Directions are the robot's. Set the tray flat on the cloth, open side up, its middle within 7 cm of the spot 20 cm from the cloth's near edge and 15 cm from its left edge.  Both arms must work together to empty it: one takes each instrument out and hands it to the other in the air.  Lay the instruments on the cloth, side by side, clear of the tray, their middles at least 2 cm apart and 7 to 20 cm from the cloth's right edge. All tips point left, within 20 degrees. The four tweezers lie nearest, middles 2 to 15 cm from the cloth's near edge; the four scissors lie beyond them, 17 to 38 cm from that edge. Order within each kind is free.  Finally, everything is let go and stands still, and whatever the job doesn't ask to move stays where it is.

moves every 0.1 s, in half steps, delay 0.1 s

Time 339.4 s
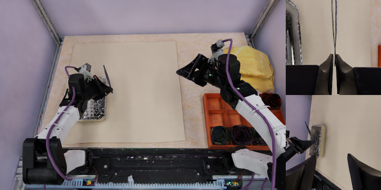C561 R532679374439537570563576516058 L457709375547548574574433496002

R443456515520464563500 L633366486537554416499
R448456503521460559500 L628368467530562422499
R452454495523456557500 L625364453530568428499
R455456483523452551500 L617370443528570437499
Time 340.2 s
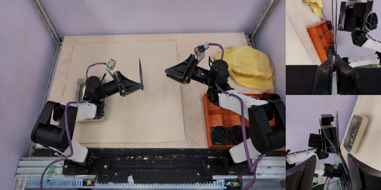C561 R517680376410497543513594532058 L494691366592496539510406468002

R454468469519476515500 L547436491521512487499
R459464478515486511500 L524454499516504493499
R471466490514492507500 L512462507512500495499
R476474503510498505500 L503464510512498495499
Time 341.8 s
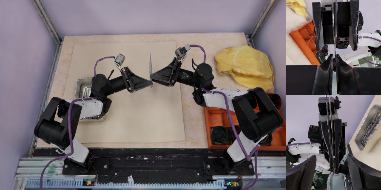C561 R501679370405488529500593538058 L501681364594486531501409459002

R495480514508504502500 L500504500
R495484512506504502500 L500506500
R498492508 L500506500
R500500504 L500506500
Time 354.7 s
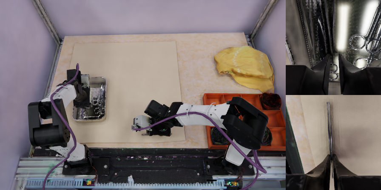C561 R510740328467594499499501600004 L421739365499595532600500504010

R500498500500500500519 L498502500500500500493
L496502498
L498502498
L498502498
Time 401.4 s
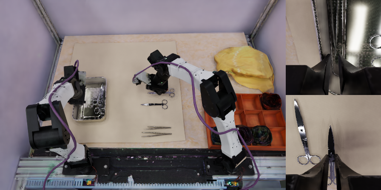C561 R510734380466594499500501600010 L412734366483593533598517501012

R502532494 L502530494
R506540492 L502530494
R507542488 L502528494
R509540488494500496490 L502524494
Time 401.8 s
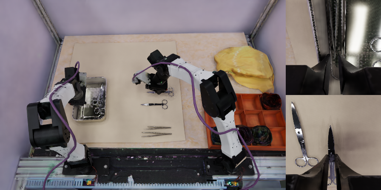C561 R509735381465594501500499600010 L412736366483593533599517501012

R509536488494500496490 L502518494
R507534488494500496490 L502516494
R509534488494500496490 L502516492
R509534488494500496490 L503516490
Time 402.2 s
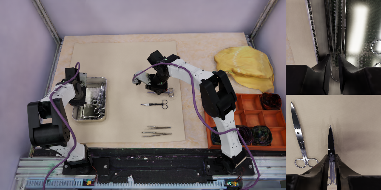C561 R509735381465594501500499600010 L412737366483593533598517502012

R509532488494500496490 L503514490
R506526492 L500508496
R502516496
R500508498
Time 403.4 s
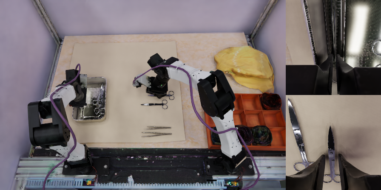C561 R510740380467594498500501600024 L412739366483593533598517502003

hold
hold
hold
hold
R500496502
R500496502
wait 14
R498478504504500504533 L500478496508502500498
R496460508508500506533 L500454496518500501498
R493422512511504511524 L502408496526500501499
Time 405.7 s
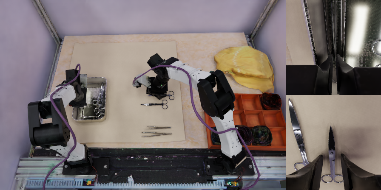C561 R510740379467594498500502600044 L412738365483593533598517502003

R489386513515506517500 L504360502536500502499
R487384517512524529500 L534350528549496485499
R483396519508542539500 L564364546556492465499
R485422521501554548500 L597398556559494445499
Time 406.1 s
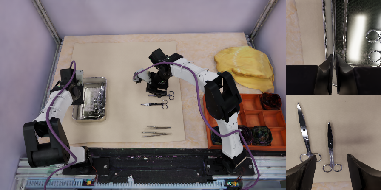C561 R509728380461592505504497600057 L413723365483586548598517506003

R491452522493562552500 L617424559558496431499
R491466522489562557500 L633428562560502423499
R482462527489560561500 L639428560561506417499
R478448527490558568500 L643414556561512413499
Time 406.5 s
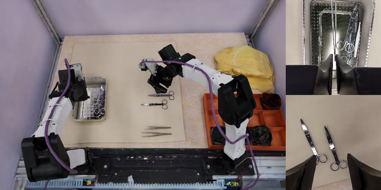C561 R509721381447584514529502596057 L424717370499578563599492511003

R476432533492554572500 L647400554561516411499
R478422531490550576500 L650386547557524409499
R480416531490548578500 L652376537555530409499
R485414525485542579500 L651370523549540411499
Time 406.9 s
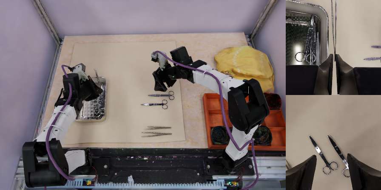C561 R509715382430566526553524581057 L445712375531556577586449503003

R487410519485538581500 L650366507545546412499
R491400516483530583500 L647368490537556414499
R497394512483526583500 L644368474533562418499
R504386502483518585500 L641368456528570423499
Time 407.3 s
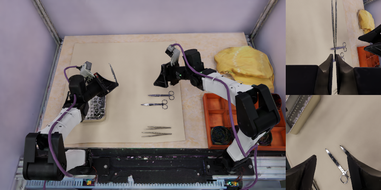C561 R509708383419548534557549566057 L462704377556532576563423486003

R510380495483512585500 L638366440526574429499
R517376481481502585500 L630374429523576439499
R524370471479496585500 L622382425521574449499
R522374459482488577500 L608396436522558463499
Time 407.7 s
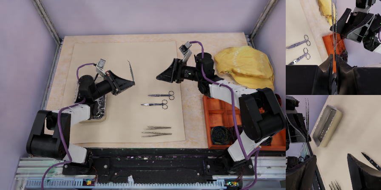C561 R511696381409518538537579549057 L484694371585504553523407471003

R521380449482484571500 L595402451524542471499
R497400454491484554500 L570416468525526481499
R476424463498486538500 L551434483523514487499
R471450478503492522500 L528448494519506491499
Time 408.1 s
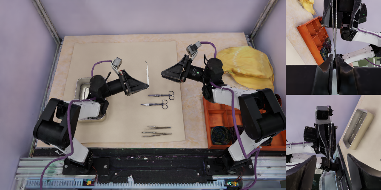C561 R513682376406494533508592539057 L498687365594493534505406466003

R471474488505496514500 L516454497517502491499
R474488499506502508500 L508458500516500493499
R475494509506506506500 L506458502516500493499
R471498514506508504500 L506458500516500493499
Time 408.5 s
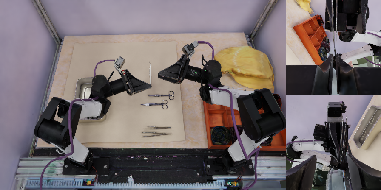C561 R509678372404489527500592539057 L500687364594492532504406465003

R467500518506508504500 L506458500516500493499
R467498522506510502500 L506462500514500493499
R466496526508510502500 L504470498510500495499
R470494526508510502500 L500480498506500496499
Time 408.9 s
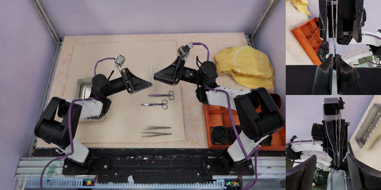C561 R504678371404489526499593538057 L501683364594489531502408461003

R476498529508510502500 L498490498
R484502527506512502500 L498492498
R491504526506512500500 L498494498
R495502526506510500500 L498494498
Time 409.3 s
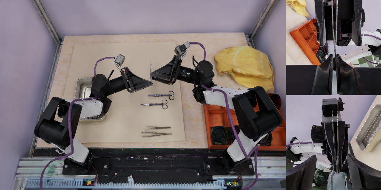C561 R502677371404488526499593538057 L501682364594487531501409459003

R495500524508510500500
R495500522508510502500
R495498522508510502500
R495498520508508502500 L500504502
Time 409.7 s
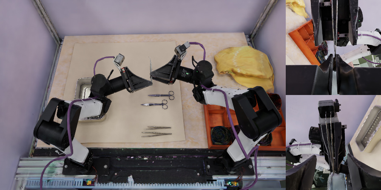C561 R501678372405489528500593537057 L501681364594486531501409458003

R497494514508504502500 L500504502
R500492506508502502500 L500504502
R500492500506500502500 L500504502
R502494498 L500504502
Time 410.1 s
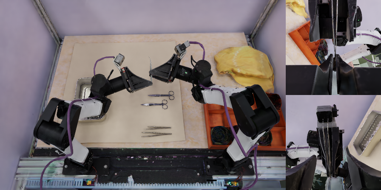C561 R501678374406487530500592540057 L501681364594486531501409458003

L500504500
L500504502
L500504500
L500504500
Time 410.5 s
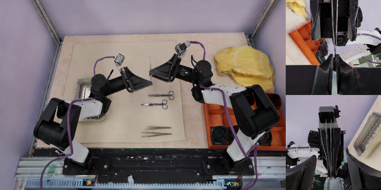C561 R501677374406486530500591541057 L501681364594486531501409459003

L500504500
L500504500
L500504500
R500502496 L500504500
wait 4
R500502498498500500460
R500502500498500500460
R500502500498500500460
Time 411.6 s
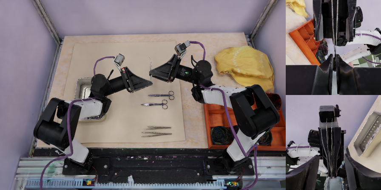C561 R501677374406486530500591541033 L501681364594487531501409459003

R500502500498500500480
R500502500498500500486
hold
hold
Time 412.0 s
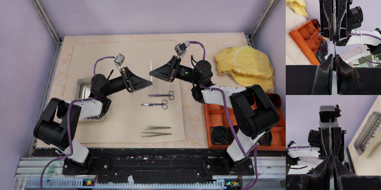C561 R501677374406486530500591541003 L501681364594487531501409459003

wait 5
L500502500500500500540
L500502500500500500540
L500502500500500500540
L500502500500500500519
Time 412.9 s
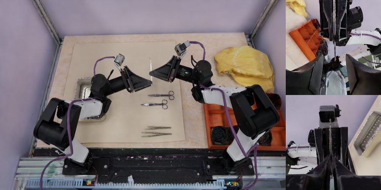C561 R501677374405486530500591541003 L501681364594487531501409459042

L500500500500500500515
L500502500500500500508
hold
hold
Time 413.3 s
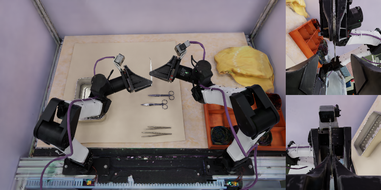C561 R501678374405487530500591541003 L501681364594487531501409459058

hold
R516506499502502496497 L480500499
R534512498504504492497 L460500500
R527542489510506472497 L425510514502490508500
R517566485519510455497 L398518530503478514500
R496586472532504434497 L389528548508462533500
R486606463537500418497 L393542558509454547500
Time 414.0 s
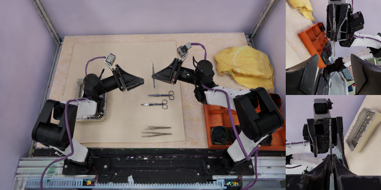C561 R503683373405497532511590543003 L490683369591490540507409460058

R485624455539490408497 L399562558506452564500
R493624456541484404497 L396580564500452574500
R506608458545474404497 L388588562493456584500
R517596455545466406497 L381592551489462592500
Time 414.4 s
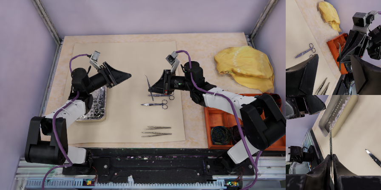C561 R499700365409530528541572556003 L475688378580508560539417460058

R527582451545456410497 L374594529483472595500
R533574450543448414497 L371592511476482599500
R541572448539442416497 L370586489470494598500
R543574448535436418497 L369584477464502598500
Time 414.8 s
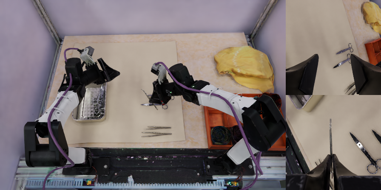C561 R499710358420556521550544575003 L460696386561536571571436471058

R547576447529430419497 L370588461457514596500
R553572447526426423497 L371590447451522593500
R553562453522428431497 L374586433445532587500
R550552459519430439497 L378580425441540581500
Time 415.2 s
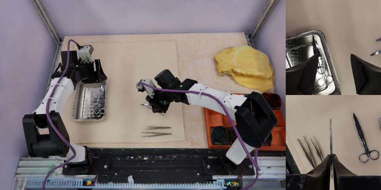C561 R504721349443582507531513594003 L440707387535571561594473477058

R542552470515442451497 L394588424444542567500
R535554480510452463497 L410596429449542553500
R527550489505468474497 L441598439464532534500
R518544497503480484497 L464590456477522521500
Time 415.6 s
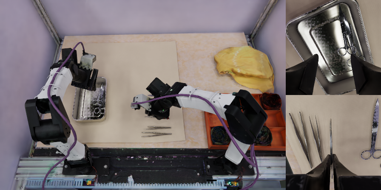C561 R508729344462592500506502600003 L426720380518591538594496465058

R512530499503488490497 L484570467487512509500
R510520497500492494497 L491552483494508506500
R508516494500494496497 L492528496
R508514492 L494514498
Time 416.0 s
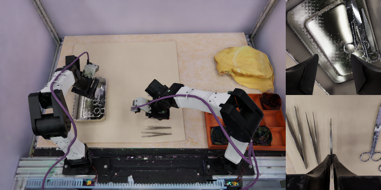C561 R509732344465594500502500600003 L423731376514594530592499460058

R508514492 L496506494
R508514492 L497506488
R506512492 L499506486
R504510494 L499506486
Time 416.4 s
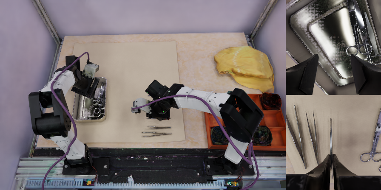C561 R510733344465594500501500600003 L423731378514594532591501459058

R502506496 L499506488
R502504498 L499504488
L501504490
L502502492
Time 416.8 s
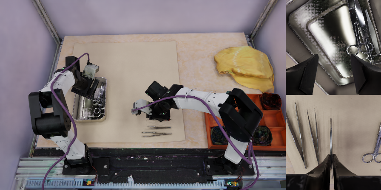C561 R510734343467594499499501600003 L423732377514594531591501458058

L502500494
L502500496
hold
hold
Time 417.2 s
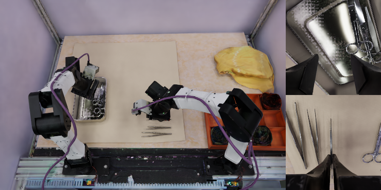C561 R510734343467594499499501600003 L423732376514595530591500458058

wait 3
R500506500 L504510502
R500512500 L506518502
R500514500 L508520502
R500516500 L506522506
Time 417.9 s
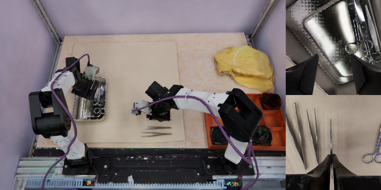C561 R510735343467594499499501600003 L423734375514595528591499458058

R498516502 L505518512506500500500
R498514502 L505514514508500500500
R498516502 L505516514508500500500
R498516502 L503516514506500500500
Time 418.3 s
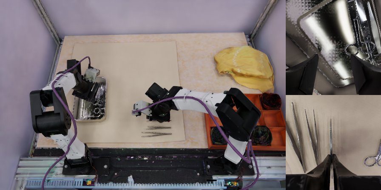C561 R511737343467594499499501600003 L423737374514595527591498458058

R498516502 L503516516506498500500
R498510502 L503510514506500500500
R498506502 L505506514506500500500
L505506514506500500500
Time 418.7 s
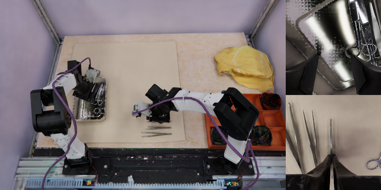C561 R511739343467594499499501600003 L423738374514595527591498458058

L505506514506500500500
L503506512506500500500
L503506512506498500500
L503506512506498500500
L503506512
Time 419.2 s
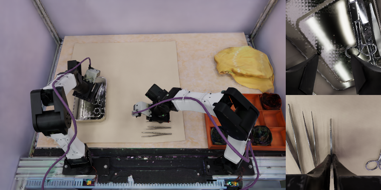C561 R510739343467594499499501600003 L423738374514595527591499458058

L501506512
L501506512
L501506510
L501500510
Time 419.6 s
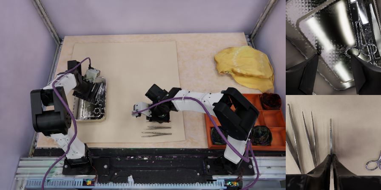C561 R510740343467594499499501600003 L423738374514595528591499458058

L501496510
L501496510
L501496510
L501498510
L501502510
L503504510
L503506510
L501506510
L501506510
L501506510
L501506510
L501506510
L501506510
L501506510
L501506510
L503494512
L503480516
L503480516
L501480516
L501482514
L501484514
L501488514
L503494514
L503498514
L501502514
L501504514
L501508514
L501506514
L501506514
L501506514
L501506514
L501506514
L501506514
L501506514
L501506514
L501494514510498501500
L501480512514498501500
L501480512514498501500
L501480512512498501500
L501482512510498501500
L501484512508498500500
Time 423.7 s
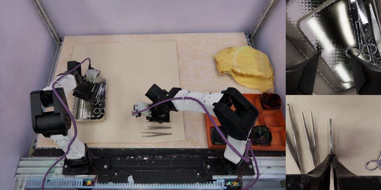C561 R510740343467594499499501600003 L423738374514595529591500458058

L501486512508498500500
L501488512508498500500
L501494512506498500500
L501498512504498500500
L501504510502500500500
L502508508498500500500
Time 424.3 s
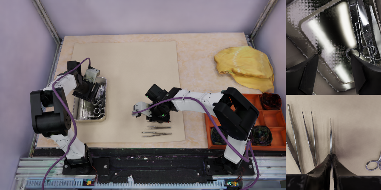C561 R510740343467594499499501600003 L423738375514594531591500459058

L504510502
L504506500
L504502502
hold
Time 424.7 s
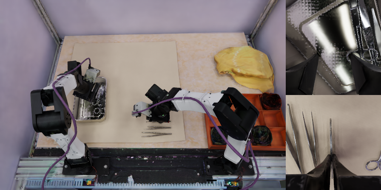C561 R510740343467594499499501600003 L423739376514594531591500459058

L504502502
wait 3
R500498500500500500523 L504502502498500500460
R500500500500500500523 L504502502498500500460
R500498500500500500520 L502502502498500500470
hold
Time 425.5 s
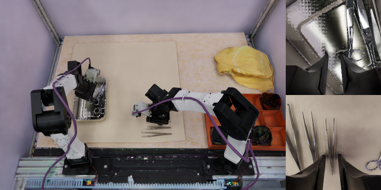C561 R510740343467594499499501600024 L423739376514594531591499459020

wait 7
L502490502
L504480504498498502500
L520472509498490502500
L537462516498482502500
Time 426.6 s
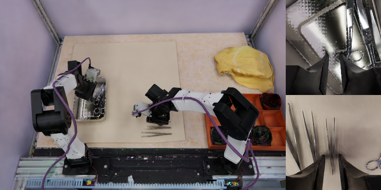C561 R510740343467594499499501600024 L423738376514594530591499459019

L545468517498480500500
L543476514498478500500
L530486508498480500500
L518492503496484502500
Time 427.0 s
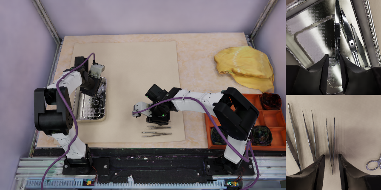C561 R510740343467594499499501600024 L430735379513594532593499464019

L510490503498488502500
L502488504500492502500
L500486504500494502500
L498486504
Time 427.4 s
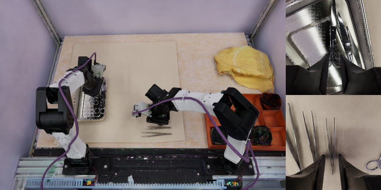C561 R510740343467594499499501600024 L432736379511594531595499469019

L498486504
L500486504
L500488504
L500492500
